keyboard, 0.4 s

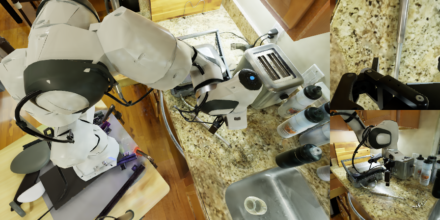R 230 745 290, 0 100 2, 63 -1 78, 84. Camera 871, 0 90 43, 100 0 0

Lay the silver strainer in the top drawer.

> a6 f13 w11 e1
